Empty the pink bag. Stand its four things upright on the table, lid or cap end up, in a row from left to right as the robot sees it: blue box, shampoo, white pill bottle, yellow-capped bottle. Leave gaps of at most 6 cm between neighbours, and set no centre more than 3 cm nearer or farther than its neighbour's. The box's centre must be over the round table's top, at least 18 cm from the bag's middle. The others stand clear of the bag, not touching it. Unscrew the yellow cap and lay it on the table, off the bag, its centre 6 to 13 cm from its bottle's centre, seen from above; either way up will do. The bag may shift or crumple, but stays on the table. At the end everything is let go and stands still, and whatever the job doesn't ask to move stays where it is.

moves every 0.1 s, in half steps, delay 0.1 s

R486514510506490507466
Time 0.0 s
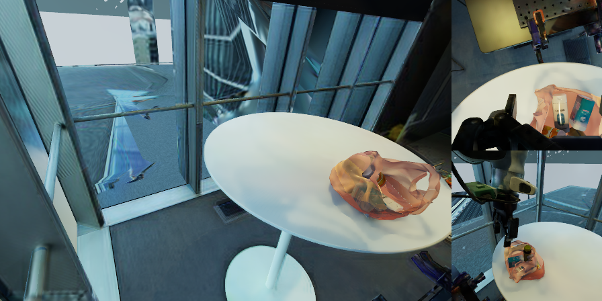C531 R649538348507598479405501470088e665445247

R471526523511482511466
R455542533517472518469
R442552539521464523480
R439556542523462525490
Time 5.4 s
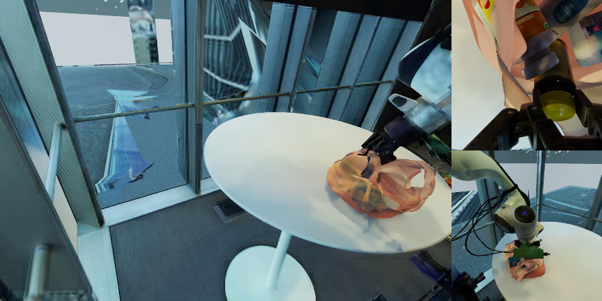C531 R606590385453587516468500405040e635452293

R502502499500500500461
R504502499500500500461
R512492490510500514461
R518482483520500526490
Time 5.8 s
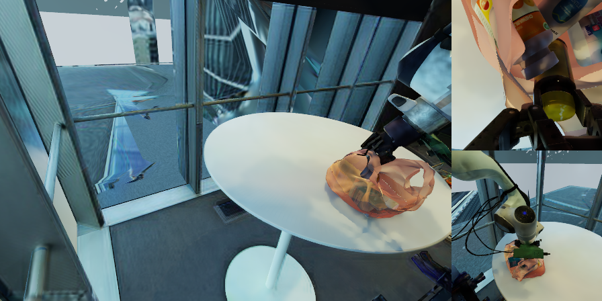C531 R605590385452586517468500405039e636452293

R529464469526500532490
R536444459526498532490
R542414449523498531490
R540386443521498532490
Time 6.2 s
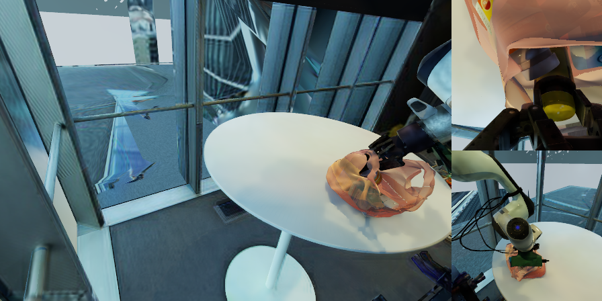C531 R609589384443578525467507406039e641450291

R549362437515500523490
R556350426508498514490
R542382434503498510490
R552382448493502498490
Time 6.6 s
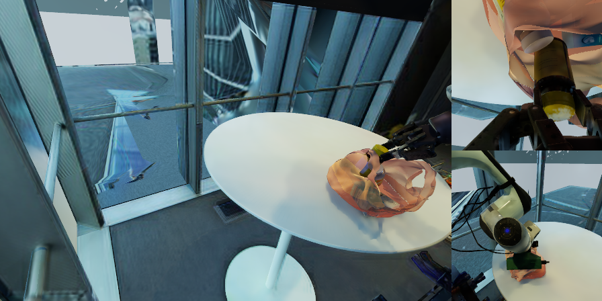C531 R617573379437571530468510406039e656445278

R565388459484502486490
R586384474473504470490
R598374487469506463490
R572404491476506473490
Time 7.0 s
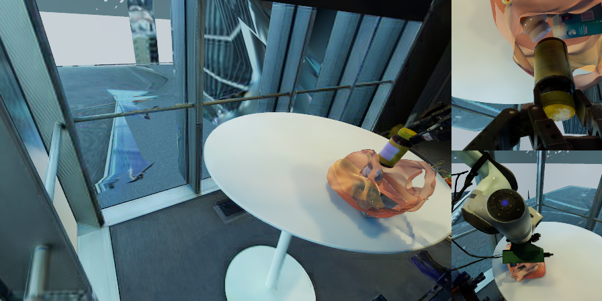C531 R627558375442578524470507405039e669445262

R548440493483508484490
R520480490490506492490
R506504486490504494490
R501508487491502496490
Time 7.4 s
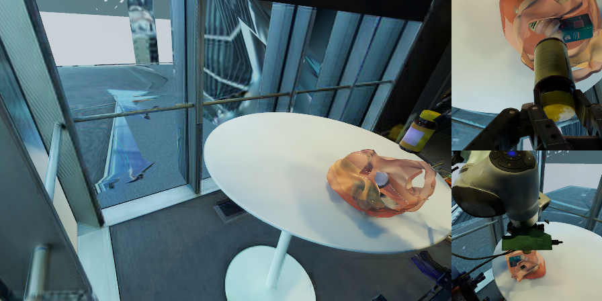C531 R634547376449583520468504405039e670445253

R503506489493502496490
R504504493495502497490
R503502495
hold
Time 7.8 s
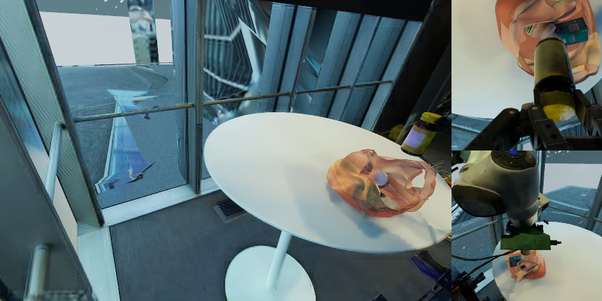C531 R634548375450585518468502405039e670445253

hold
hold
hold
R515498519500506500490
R531498537500512500490
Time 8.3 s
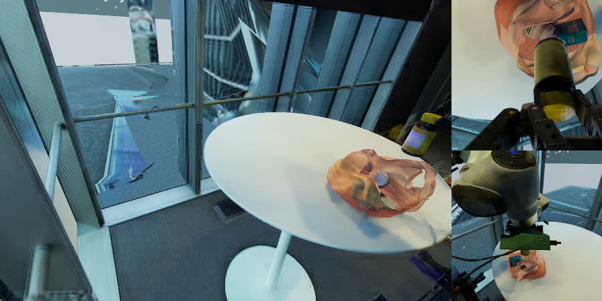C531 R634549374451585518467501406039e670445254

R549498559500520500490
R562500576500526500490
R568504589499530498490
R570506595501530498490
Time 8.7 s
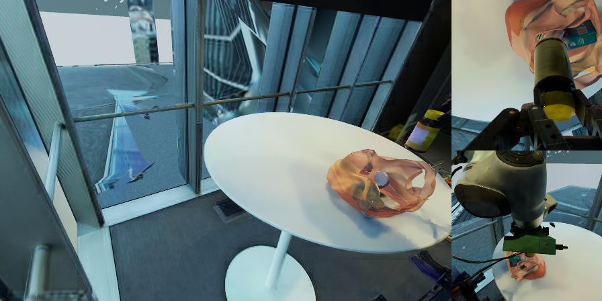C531 R641548380452585521459500409039e669445256

R566508598501530498490
R566508598502532499490
R567510600502532499490
R567512600502532499490
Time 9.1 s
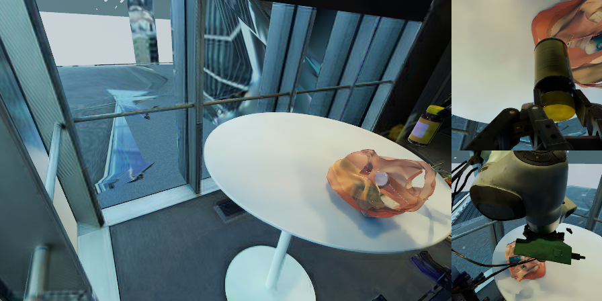C531 R650548390457586527447500415039e666444264

R569516599501532498490
R569518599501532498490
R569520599501532498490
R569522599501532498490
